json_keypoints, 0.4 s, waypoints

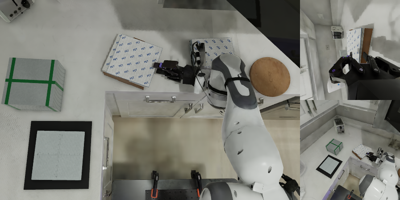R 646 96 85, 33 89 -32, -13 -30 -95, 46. Camera 299 193 990, 23 -7 -97, -2 -100 6
{"arm": {"points": [606.5, -10.3, 124.2, 650.5, 105.8, 116.5, 642.2, 86.2, 54.3]}}

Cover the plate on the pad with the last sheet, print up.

{"arm": {"points": [616.3, -7.6, 118.2, 661.0, 108.4, 112.7, 653.9, 89.2, 49.6]}}
